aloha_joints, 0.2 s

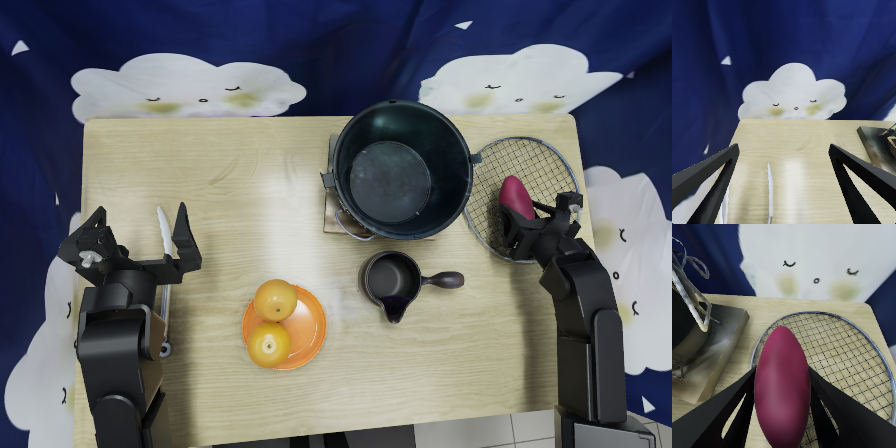R joints 4 26 -10 -90 -27 13 39, 425 -381 91, 79 7 -61, 7 -100 -2, 52. L joints -2 -5 1 114 5 0 -43, 440 219 210, 93 -2 -36, -2 -100 0, 99. Camera 334 26 733, 14 -12 -98, -9 -99 10
[-0.037, -0.082, 0.011, 1.983, 0.089, 0.008, -0.744, 0.99, 0.067, 0.453, -0.167, -1.578, -0.479, 0.221, 0.672, 0.52]

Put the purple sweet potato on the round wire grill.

[-0.037, -0.082, 0.011, 1.983, 0.089, 0.008, -0.744, 0.99, 0.052, 0.460, -0.175, -1.539, -0.488, 0.229, 0.649, 0.25]
